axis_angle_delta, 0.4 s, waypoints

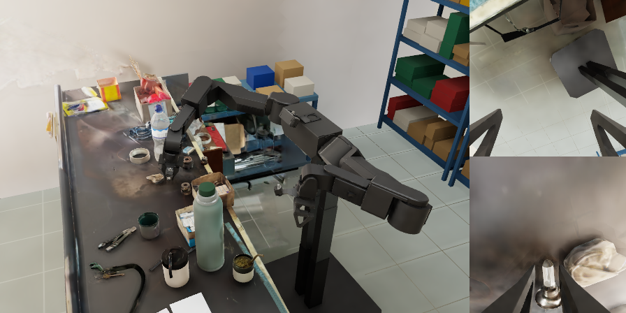R 630 -247 17, 16 -7 -98, 90 -41 17, 25. L 333 295 126, 11 -7 -99, -52 -85 0, 99. Base. Camera 1031 1238 1156, -36 -74 -56, -90 43 0

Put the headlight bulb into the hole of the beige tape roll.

right position: -0.1 0.1 0.1; rotation: -0.07 0.27 0.96 0.3; gripper: 0.0
left position: 0.0 0.0 0.0
base: 0.0 0.0 0.0
